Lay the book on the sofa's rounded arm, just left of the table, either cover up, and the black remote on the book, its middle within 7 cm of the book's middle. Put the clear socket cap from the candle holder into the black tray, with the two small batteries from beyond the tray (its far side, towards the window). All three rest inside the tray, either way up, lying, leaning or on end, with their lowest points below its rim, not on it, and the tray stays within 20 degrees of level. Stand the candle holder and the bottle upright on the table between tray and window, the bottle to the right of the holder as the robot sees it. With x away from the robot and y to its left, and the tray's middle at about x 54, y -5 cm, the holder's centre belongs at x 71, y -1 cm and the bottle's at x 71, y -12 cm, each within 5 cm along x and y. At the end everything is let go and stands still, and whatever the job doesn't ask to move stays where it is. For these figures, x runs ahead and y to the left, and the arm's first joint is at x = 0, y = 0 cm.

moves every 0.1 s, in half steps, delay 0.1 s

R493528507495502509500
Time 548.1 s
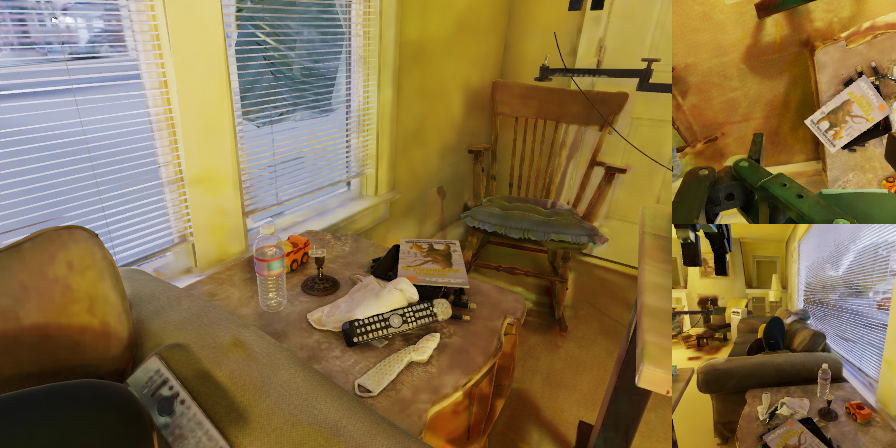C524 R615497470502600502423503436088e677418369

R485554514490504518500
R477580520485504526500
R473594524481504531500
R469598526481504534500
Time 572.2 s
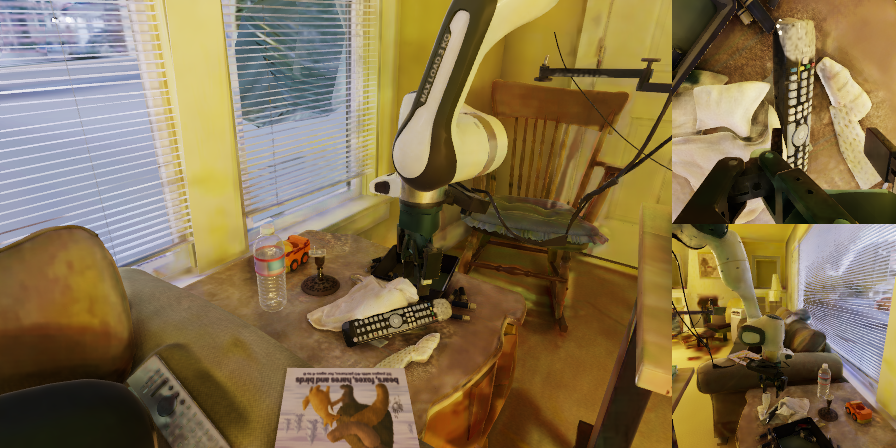C524 R536613423500600496525496403064e582452390

R493552526508496499500
R492552525508496499500
R493552526508496499500
R493550523508496499500
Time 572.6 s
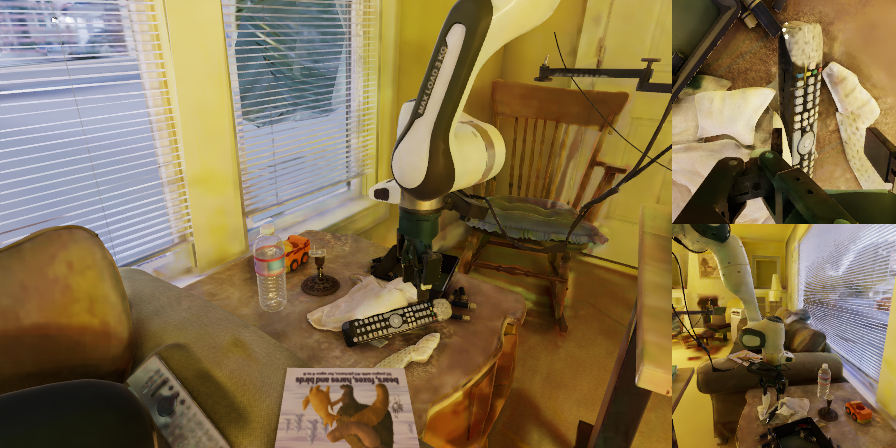C524 R536616424501600497525497403064e581454390

R491546522507496501500
R491540519507496501500e484536521
R491536519507496501500
R491534516506496502500
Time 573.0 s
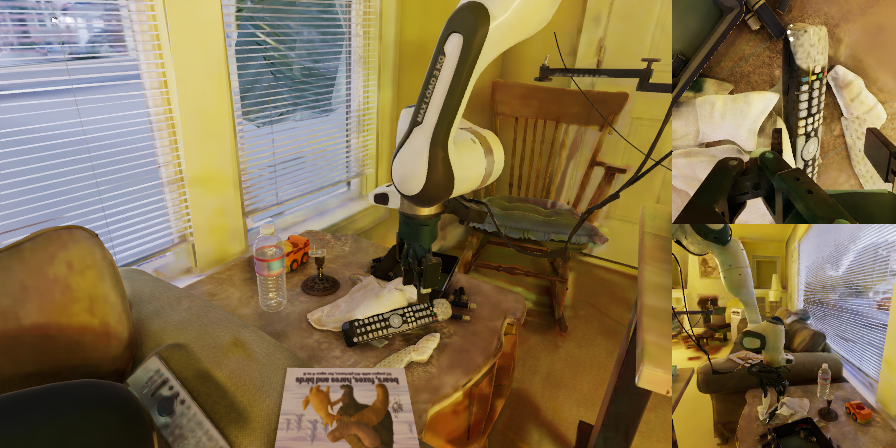C524 R536618424501600498526498403064e580456391

R493532517
R493532517
R495530517
R495522512
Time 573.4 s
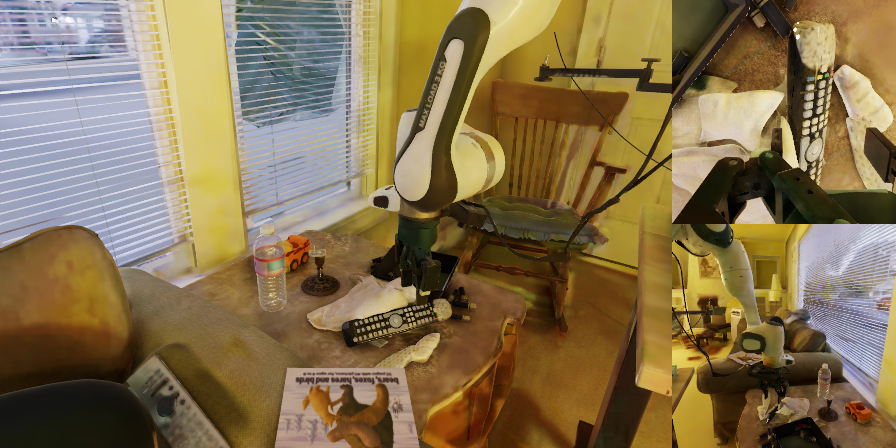C524 R535620426500600499527499404064e579458392

R495512506
R496502499
R496496496
R498494496
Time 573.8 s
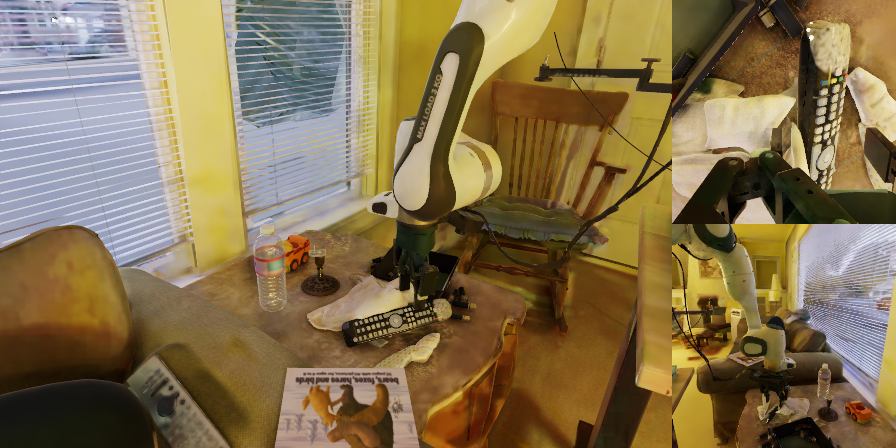C524 R535622427500600500527500404064e578460394

R501494499
R504494498
R504494498
R504494498
R504494498
R504494498
R504494498
R500512497501502499500
R494530495
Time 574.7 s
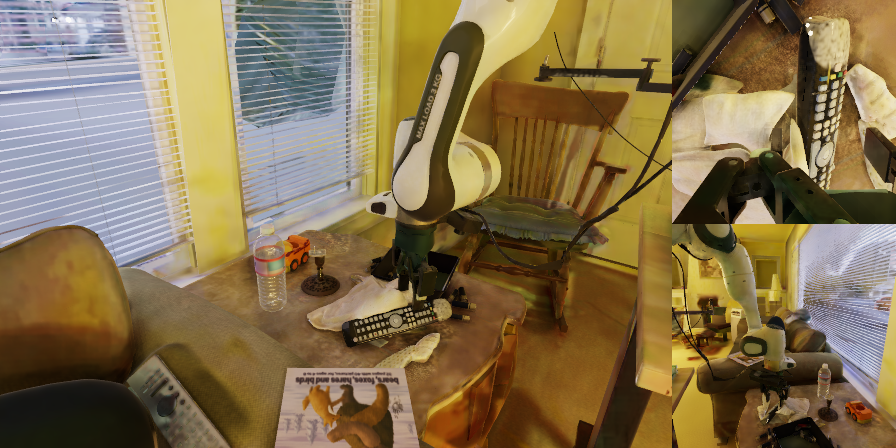C524 R534622426499600500527500404064e578460394

R494548495501504499500
R493564496
R493572499
R490574502
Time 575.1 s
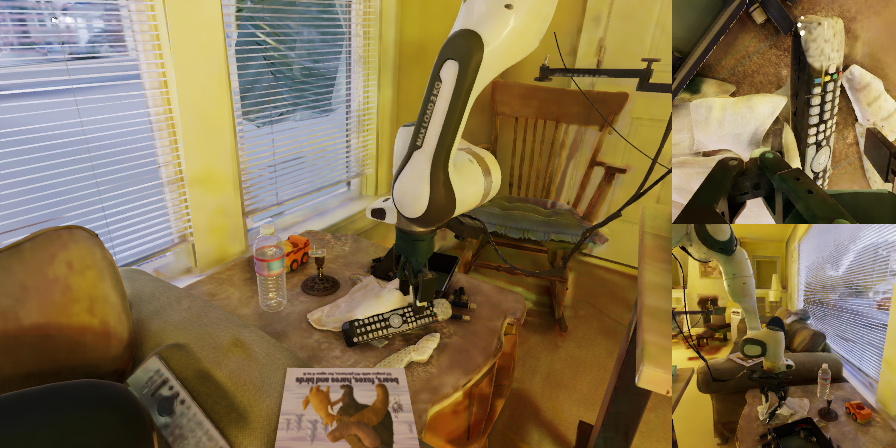C524 R535626425501600500526500403064e577463393

R492568503
R490560505
R489550506
R488542505
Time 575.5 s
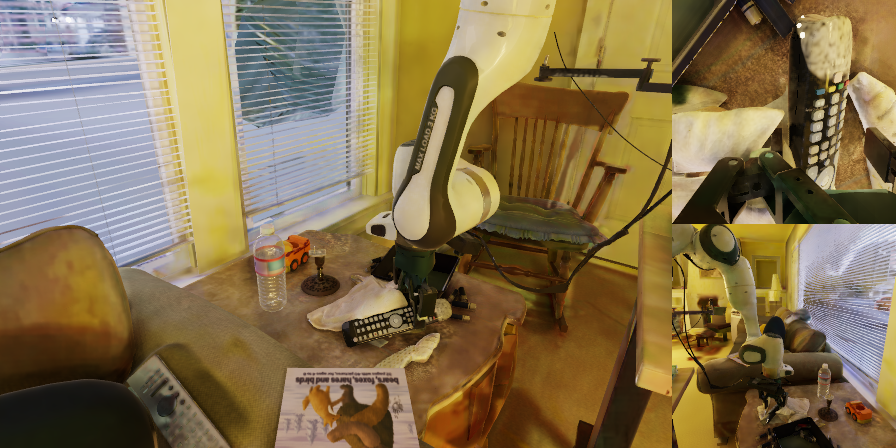C524 R535633425501600501526501403064e575469393

R488532505
R489526504
R489522504
R492520503
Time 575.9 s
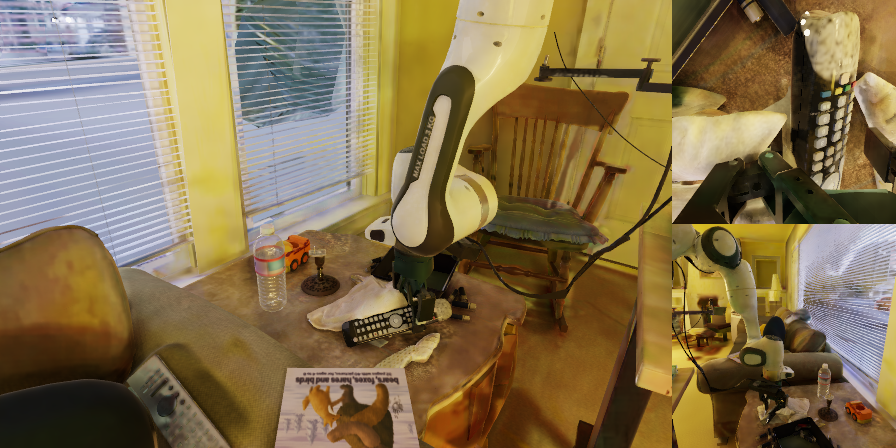C524 R534635425501600501526501403064e574471394

R493518505
R496514504
R499508501499500501460
R499502499499498501460
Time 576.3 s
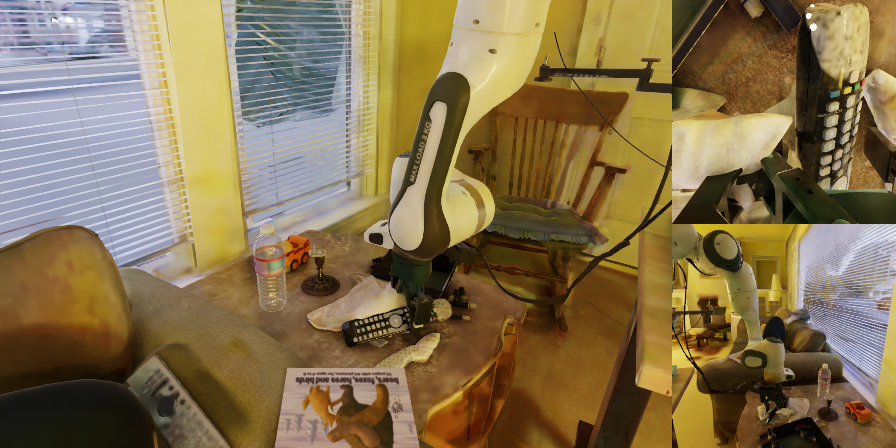C524 R534637426500600500524500403056e574473395

R500498497499498501460
R500496500500498500460
R500496500500498500460
R500496500499498499460
